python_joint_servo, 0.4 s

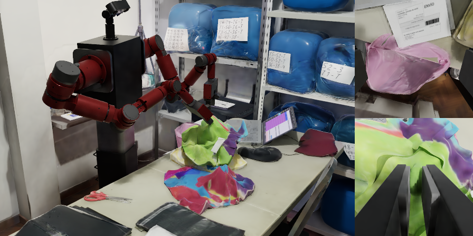R joints 151 -125 28 48 25 -63 -156, 459 112 232, 44 52 -74, 76 -65 0, 9. L joints -115 -90 106 -116 -10 140 -23, 377 434 202, 0 1 -100, 1 -100 -1, 78. Camera 941 -1677 920, -32 88 -34, 94 34 0
right.servo_j([2.634, -2.179, 0.488, 0.840, 0.436, -1.103, -2.730])
right.gripper.move(0.009)
left.servo_j([-2.001, -1.571, 1.859, -2.025, -0.174, 2.435, -0.403])
left.gripper.move(0.078)

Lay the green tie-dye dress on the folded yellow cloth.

right.servo_j([2.639, -2.178, 0.334, 0.748, 0.523, -0.969, -2.682])
right.gripper.move(0.000)
left.gripper.move(0.077)
